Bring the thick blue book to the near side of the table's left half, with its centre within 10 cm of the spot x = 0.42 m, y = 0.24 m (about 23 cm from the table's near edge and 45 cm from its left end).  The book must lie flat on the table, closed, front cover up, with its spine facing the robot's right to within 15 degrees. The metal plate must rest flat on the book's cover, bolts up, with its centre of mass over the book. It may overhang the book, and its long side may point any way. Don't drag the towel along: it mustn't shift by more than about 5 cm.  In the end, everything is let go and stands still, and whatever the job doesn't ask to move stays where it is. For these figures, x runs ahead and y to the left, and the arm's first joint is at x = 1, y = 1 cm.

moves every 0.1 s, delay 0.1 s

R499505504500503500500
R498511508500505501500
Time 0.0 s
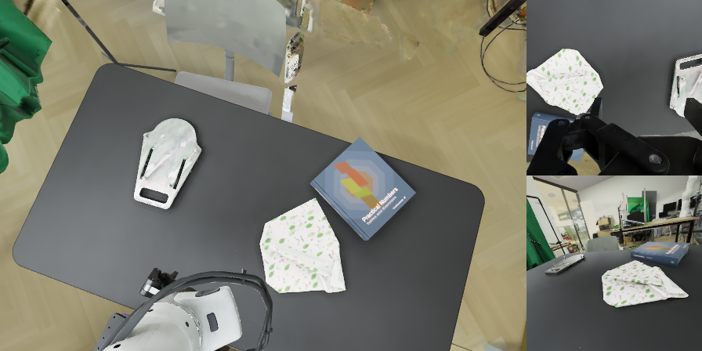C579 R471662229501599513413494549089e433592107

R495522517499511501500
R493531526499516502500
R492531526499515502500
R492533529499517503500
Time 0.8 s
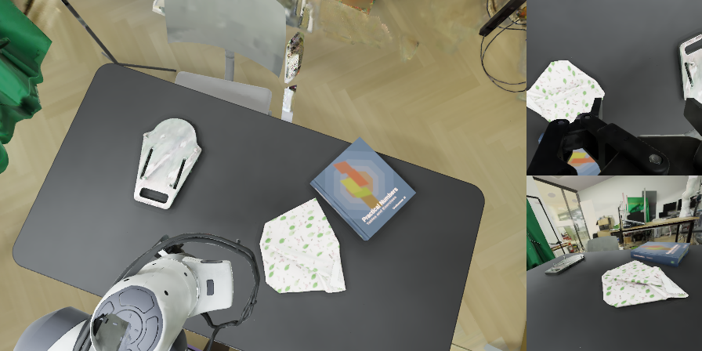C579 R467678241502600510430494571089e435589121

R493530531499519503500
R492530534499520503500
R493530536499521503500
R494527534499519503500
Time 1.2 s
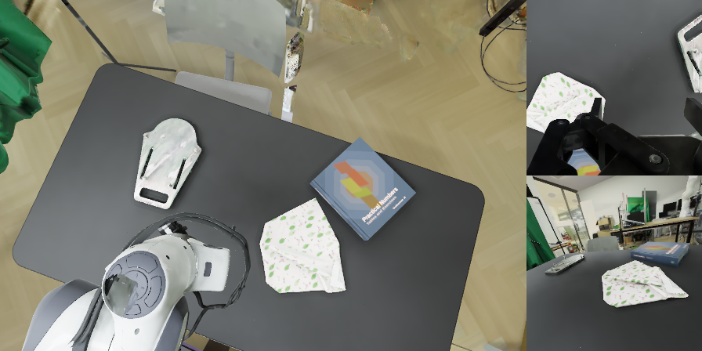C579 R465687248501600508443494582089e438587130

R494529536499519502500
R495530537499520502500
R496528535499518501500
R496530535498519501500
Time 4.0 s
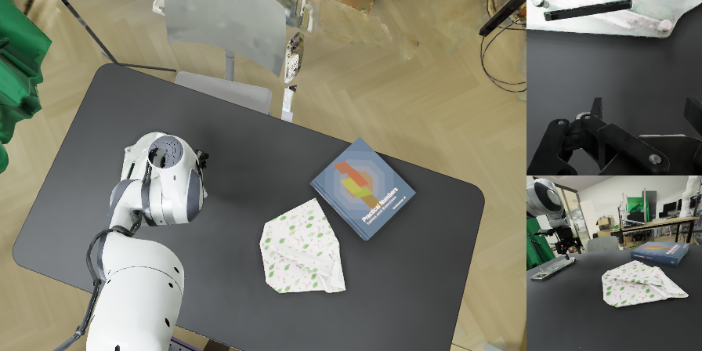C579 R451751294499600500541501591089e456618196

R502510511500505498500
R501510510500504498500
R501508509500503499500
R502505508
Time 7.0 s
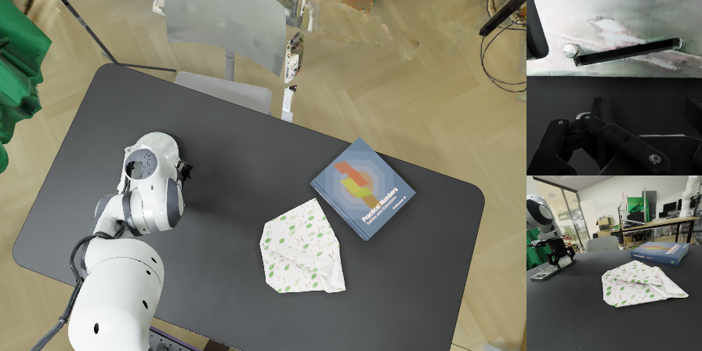C579 R437762286501600497545502589089e449621199

R496517499
R494512502
R491508505
R489504508503500501500
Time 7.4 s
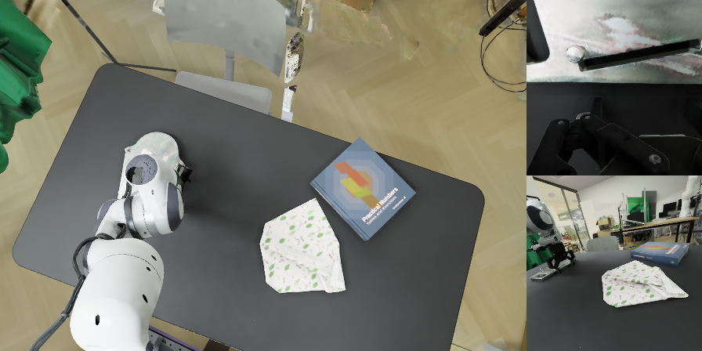C579 R436766285501600497545502589089e448623200

R488502510503500501500
R486502511
R485502511
R482502512
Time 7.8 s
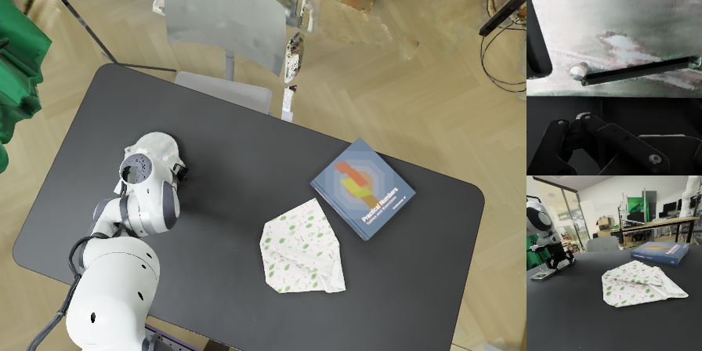C579 R433766287501600498545501590089e447623201

R481503512
R476502513501501501500
R470502515501502501500
R463502518502503501500
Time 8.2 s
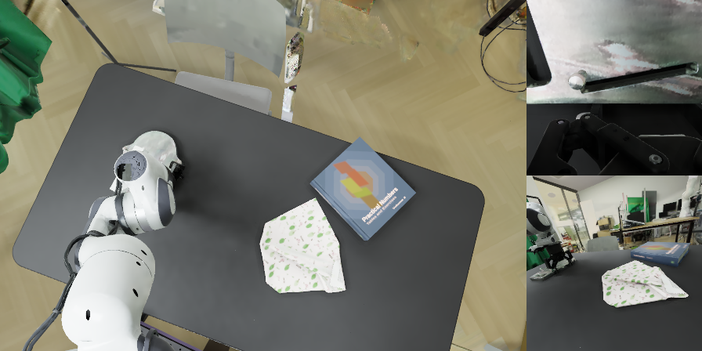C579 R431766289501600498545501589089e445625201

R459502520502503501500
R456502521502503502500
R458501521501503502500
R463502519501503502500
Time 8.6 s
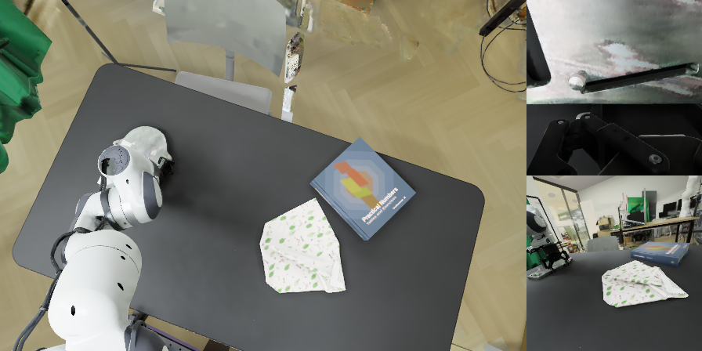C579 R421766293502600499548500588089e440628203

R468502518501503502500
R472502516501503503500
R475502514501503503500
R477502513501503503500
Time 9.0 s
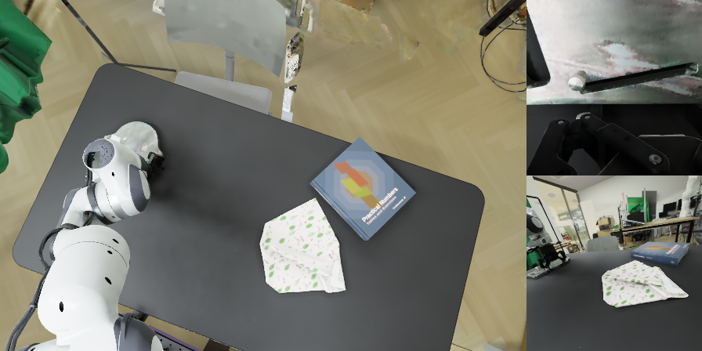C579 R415766296503600499549499587089e437630204

R478502512501503503500
R478501511501503503500
R478501511501502504500
R478501510501502504500
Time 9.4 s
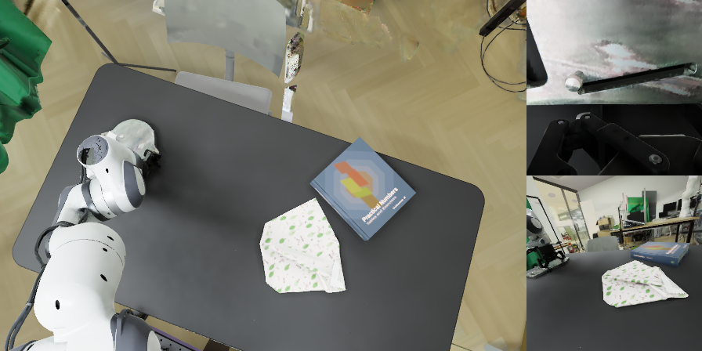C579 R412767298504600499551499586089e435632205

R481501509501502504500
R483501507501502504500
R485501506501501504500
R486501505501501504500
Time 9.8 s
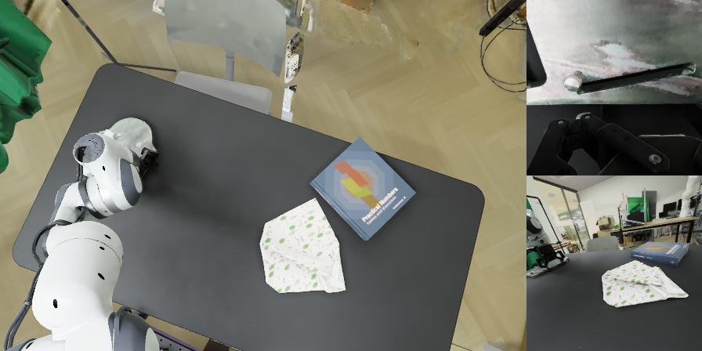C579 R410767299504600499551499586089e434633205

R486501505501501504500
R486501505501501504500
R488501504501501503500
R491501503
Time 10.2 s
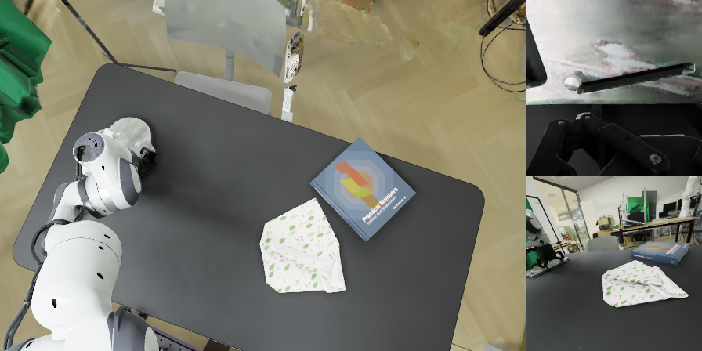C579 R409767299502600499553500585089e434634205

R495501503
R499501502
hold
hold
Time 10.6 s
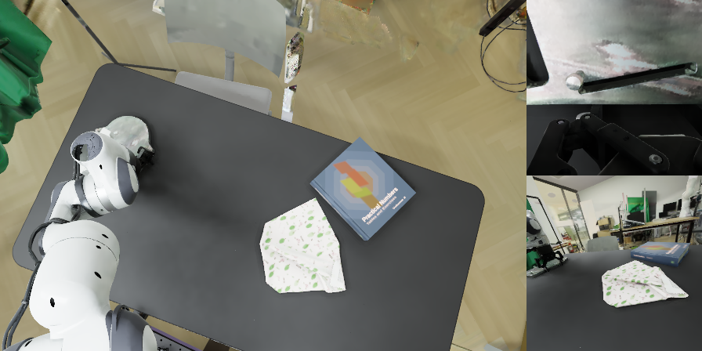C579 R407767300501600499553500585089e433634206

hold
hold
hold
hold
hold
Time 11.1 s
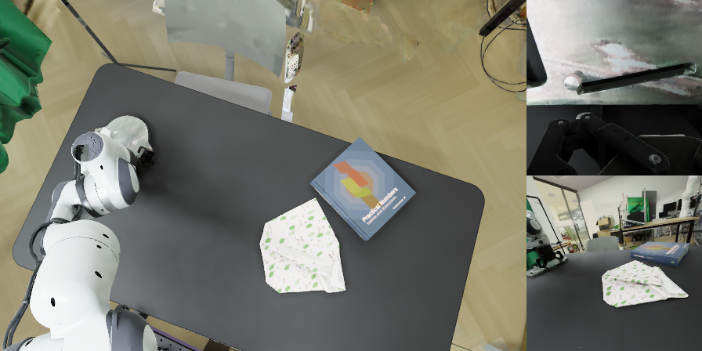C579 R407767300501600500553500585089e433635206

hold
R503495497
R505491496
R508474494
R511457492
R522445488
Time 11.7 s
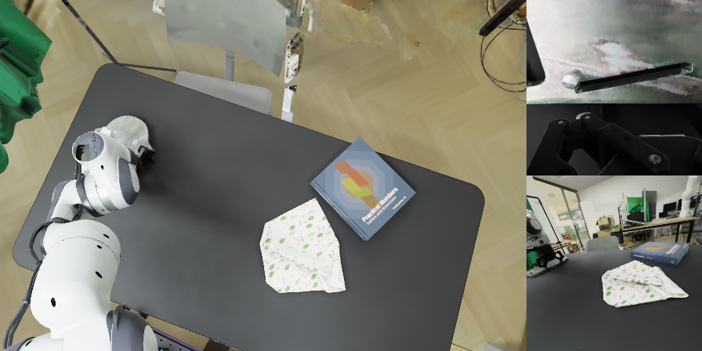C579 R407766301500600501552499585089e434633205

R532438481
R544449474497501498500
R552463469496502497500
R556476466496503497500
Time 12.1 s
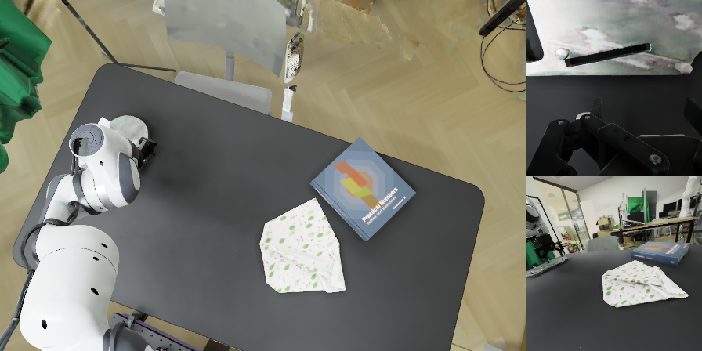C579 R414751304500600505552496585089e437625201

R544487468496502497500
R543489470497502498494
R543489472498502498494
R547487474499502498500
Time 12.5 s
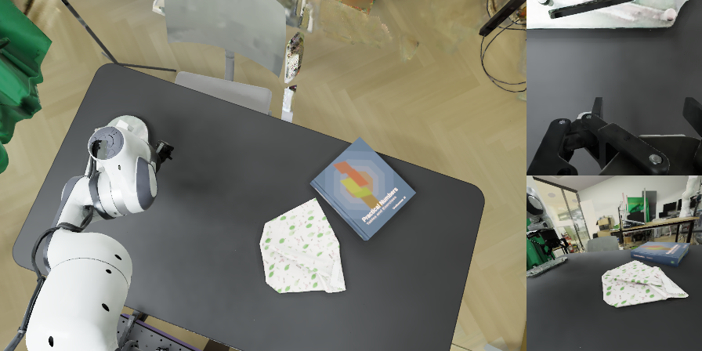C579 R427748300501600503554496584085e441620198

R541487476499502498500
R543487476499502498500
R544487475499503498500
R547487474499503498500
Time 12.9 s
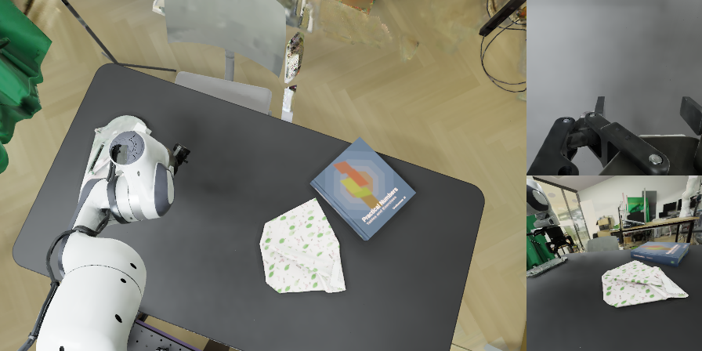C579 R439746298503600504555495583082e445616195

R540488476
R541488476
R542488476499502499500
R546488475500502499500
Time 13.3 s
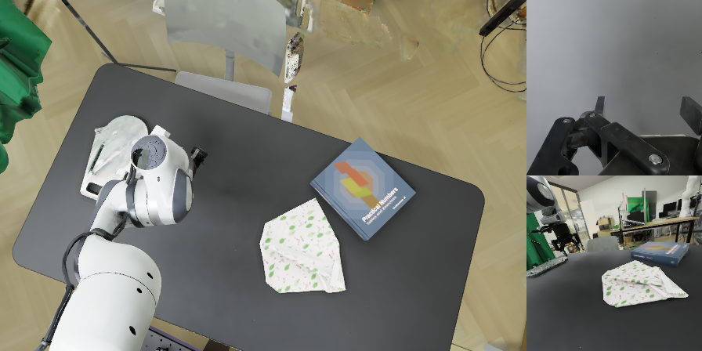C579 R453744295504600505556494582082e449614193

R539490476
R539490475499502499494
R540490475499502498494
R544489476499503498495
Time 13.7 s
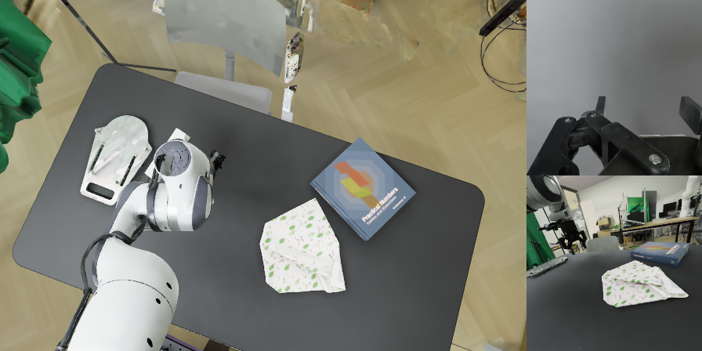C579 R466743293506600506557492581076e452612191

R537490477
R538491477
R539491477500502499500
R543491476
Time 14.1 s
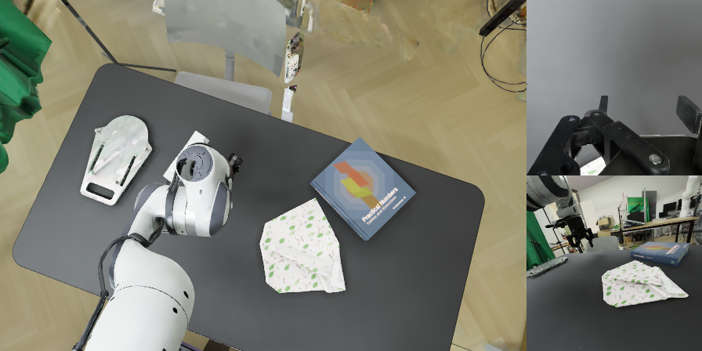C579 R477742292507600507559490580076e455611190

R536492477
R537492476499502499500
R538492477499503499500
R542492477
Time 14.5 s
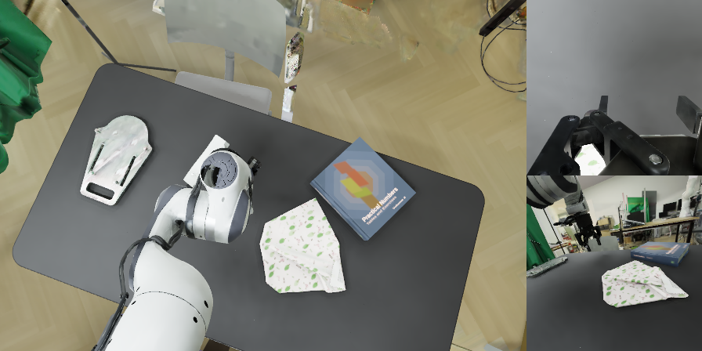C579 R489741289509599508560488580076e459611189

R534493478500502500500
R536493479500502500494
R538494479500502500494
R541494478499502499495
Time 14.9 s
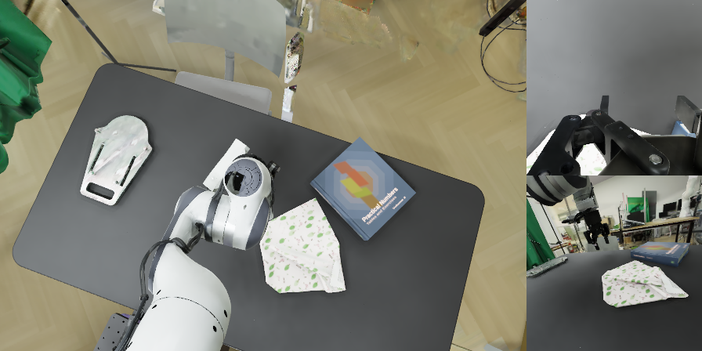C579 R503740286510599509561486578069e463611187

R534495480
R535496482499502500500
R537496484500502500500
R543497485500503500500
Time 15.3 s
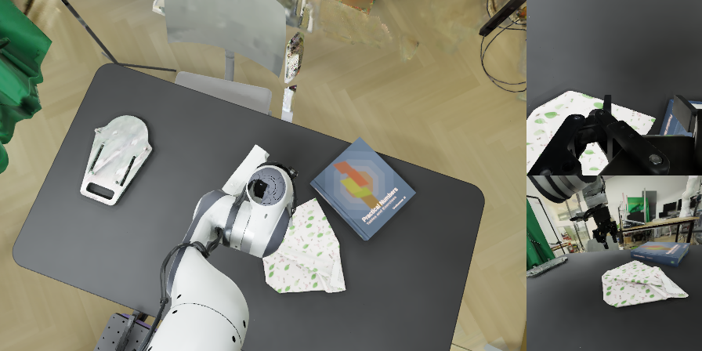C579 R514739283511599510562485577069e466611186

R537498487
R539500487499502499500
R540503489500502499500
R544504489
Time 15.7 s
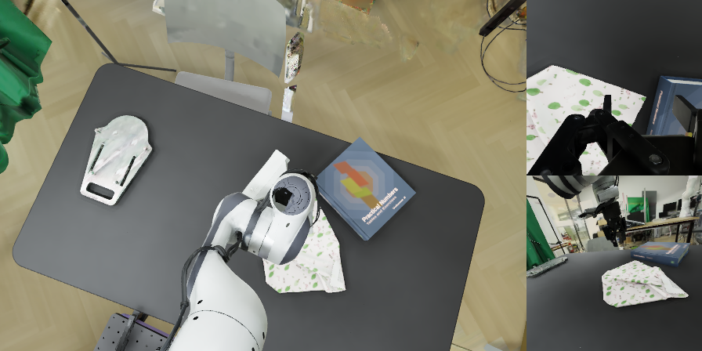C579 R526738280513599511563483576069e470611185

R537505490
R539505490499502500493
R541505491500502500493
R545505490500503500495
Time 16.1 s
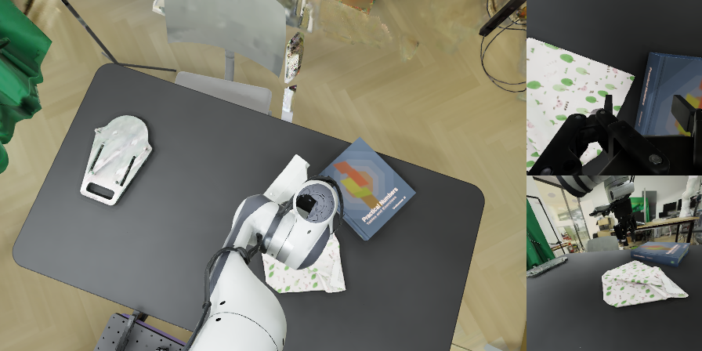C579 R538738278514598512564482575062e475613185

R538505491
R540506491
R541507491499502500500
R545507491499502500500
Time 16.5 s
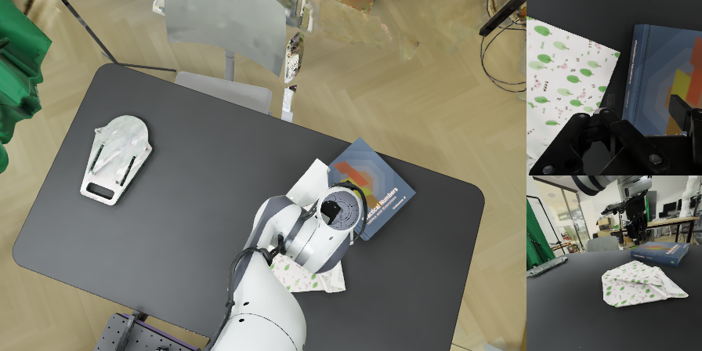C579 R551739276515598514565480573062e479616185

R537507491
R539508490499502500500
R540508490499502501495
R544508490499502501495
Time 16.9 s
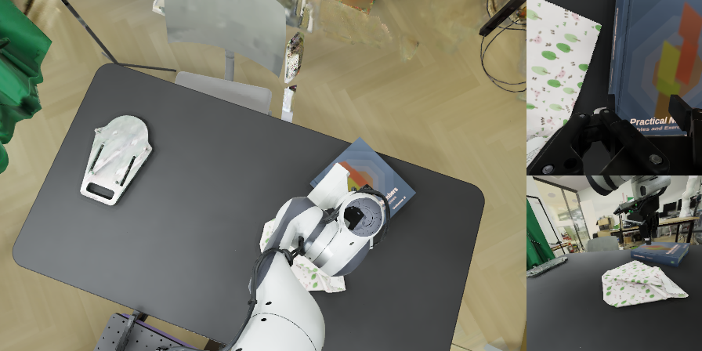C579 R563740274517597515565477572061e484620186

R537507490
R538509490499502501500
R539510490499502502500
R543510490499503502500
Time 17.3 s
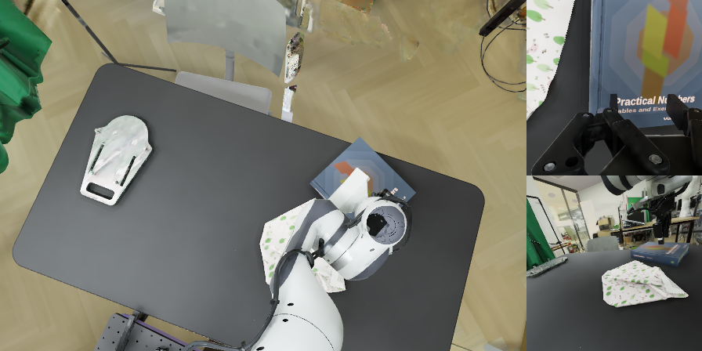C579 R575741272519597516566475571057e490625186

R536509490498502502500
R537510490498502502500
R538511491499502502500
R541511491499502502500
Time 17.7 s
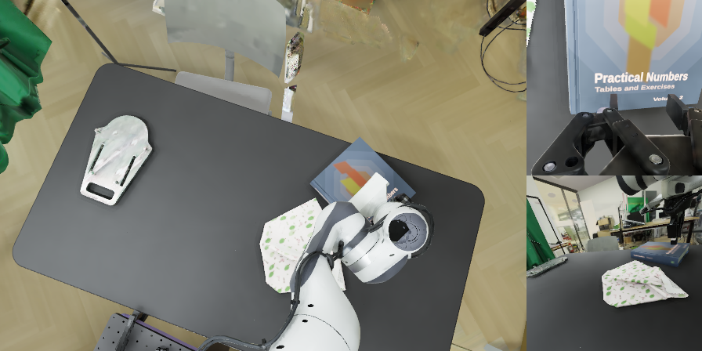C579 R587743270521596517567473569057e495631186

R536510491499502503500
R533510492499502503494
R528510493499502503494
R524509495499501503495
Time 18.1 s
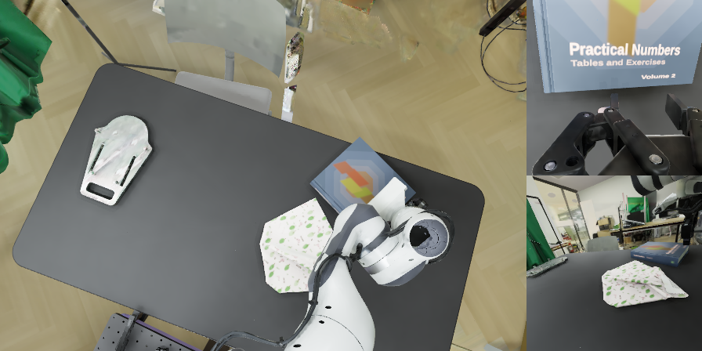C579 R598745268522596518568472568051e500638185

R520508495499501503500
R517507495499501503500
R513506495499501503500
R510506495499501503500
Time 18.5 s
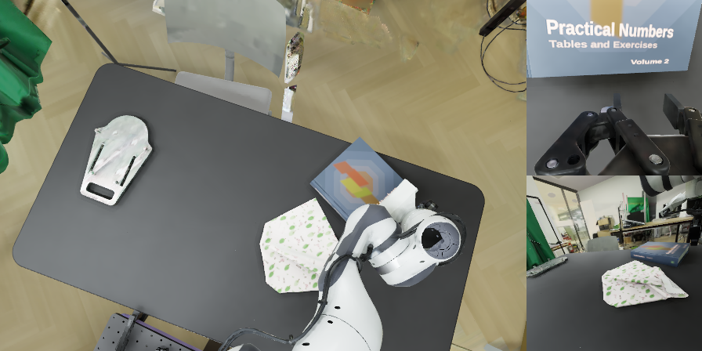C579 R604746267523596518568471568051e502643185

R509505495498501504500
R508505495498501504500
R508505494499501504500
R507505494499501503500
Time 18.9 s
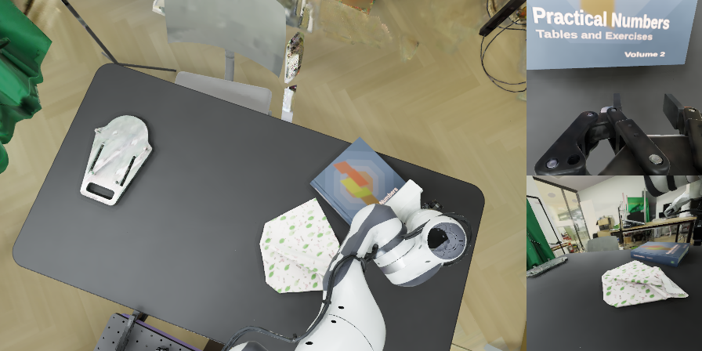C579 R607747267523596518568471567051e504646185

R504505494499501504500
R501504494498501504500
R498503495498501504500
R498502495498501504500
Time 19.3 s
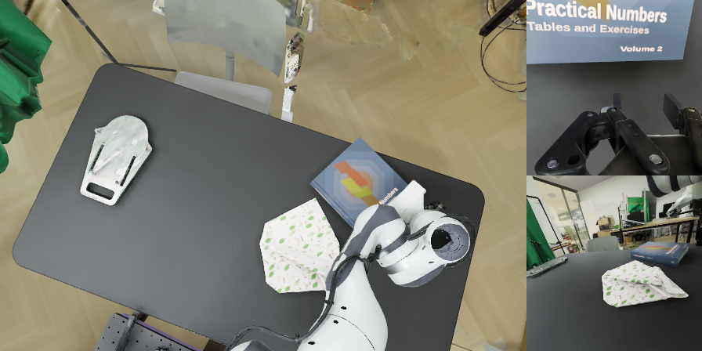C579 R609747267523596518568471567051e505648185

R497502494498501504500
R497502494498501504500
R498502495499501503500
R499502496
